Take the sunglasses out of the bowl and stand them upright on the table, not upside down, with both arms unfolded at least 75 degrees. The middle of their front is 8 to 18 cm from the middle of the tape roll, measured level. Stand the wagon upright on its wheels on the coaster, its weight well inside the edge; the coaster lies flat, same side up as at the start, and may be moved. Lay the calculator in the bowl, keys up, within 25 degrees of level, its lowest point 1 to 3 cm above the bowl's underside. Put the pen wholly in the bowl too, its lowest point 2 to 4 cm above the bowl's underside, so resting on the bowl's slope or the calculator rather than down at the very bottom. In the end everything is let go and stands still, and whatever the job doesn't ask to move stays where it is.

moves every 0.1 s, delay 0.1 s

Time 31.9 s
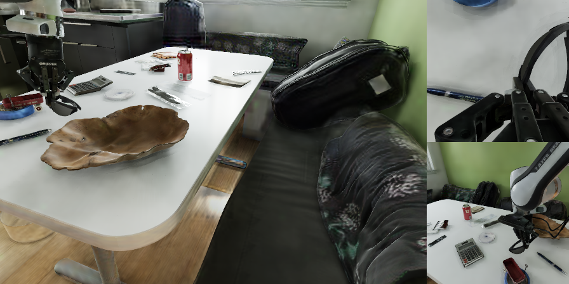C530 R388567411488598485565519573007e346424346

hold
hold
hold
hold
R499506496493498503493
R498512494486497506493
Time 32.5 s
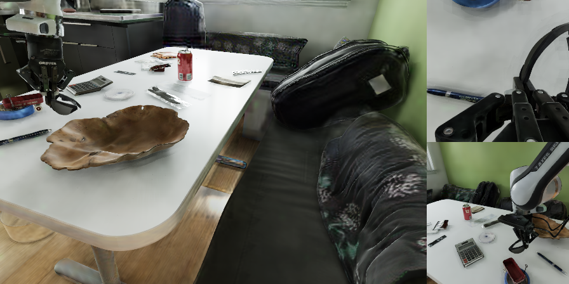C530 R387566411488598484565520573007e346424346

R502515497488497505493
R509518503492497501493
R512520505495497499493
R510518504497497499493
R508515504497497499493
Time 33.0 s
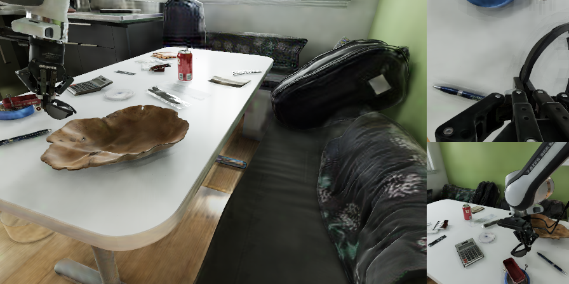C530 R385568409482595475563530572007e346427349

R507512505498498499493
R507510505
R507509505
R507509504
R507509504
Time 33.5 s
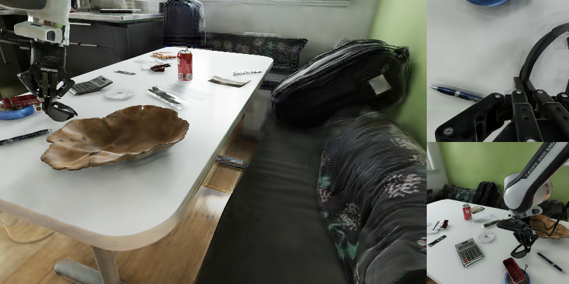C530 R386570409483595474562531572007e346429350

R507508503499498499514
R506506502499498499513
R503503501499499499512
hold
hold
